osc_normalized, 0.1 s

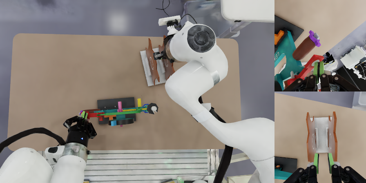R 690 -156 234, 14 5 -99, 23 -97 -2, 19. L 444 176 215, 65 0 -76, 46 80 39, 0. Camera 476 10 1020, 8 -6 -99, 0 -100 6

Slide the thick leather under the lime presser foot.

[0.001, -0.034, 0.000, 0.006, -0.021, 0.002, 0.53, 0.000, 0.000, 0.000, 0.000, 0.000, 0.000, 1.00]
